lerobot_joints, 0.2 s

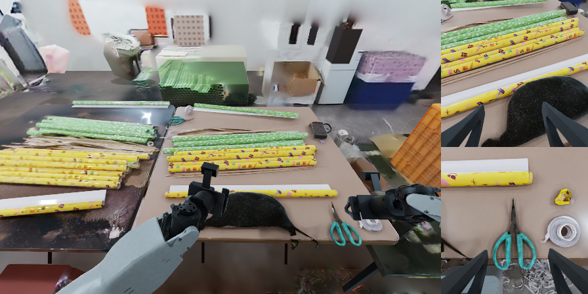R joints -67 -82 90 119 -115 -30 -44, 513 -377 131, 48 -1 -88, -1 -100 0, 70. L joints 16 41 -39 -127 65 40 -46, 544 83 193, 82 -27 -50, -32 -95 0, 66. Torso joints -345. Base. Camera 155 61 694, 76 1 -65, 1 -100 -1
{"right_j1.pos": -66.9, "right_j2.pos": -82.4, "right_j3.pos": 89.9, "right_j4.pos": 118.6, "right_j5.pos": -115.2, "right_j6.pos": -29.7, "right_j7.pos": -43.7, "right_grip.pos": 77, "left_j1.pos": 15.8, "left_j2.pos": 41.3, "left_j3.pos": -39.0, "left_j4.pos": -126.5, "left_j5.pos": 65.2, "left_j6.pos": 39.6, "left_j7.pos": -45.5, "left_grip.pos": 73, "t1.pos": -345.0, "forward.pos": 0.0, "left.pos": 0.0, "turn_left.pos": 0.0}

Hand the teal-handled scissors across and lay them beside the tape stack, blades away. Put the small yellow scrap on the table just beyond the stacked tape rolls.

{"right_j1.pos": -66.8, "right_j2.pos": -83.4, "right_j3.pos": 89.9, "right_j4.pos": 119.7, "right_j5.pos": -114.0, "right_j6.pos": -28.7, "right_j7.pos": -43.2, "right_grip.pos": 77, "left_j1.pos": 16.8, "left_j2.pos": 42.2, "left_j3.pos": -40.5, "left_j4.pos": -126.5, "left_j5.pos": 66.2, "left_j6.pos": 38.7, "left_j7.pos": -46.1, "left_grip.pos": 75, "t1.pos": -345.0, "forward.pos": 0.0, "left.pos": 0.0, "turn_left.pos": 0.0}
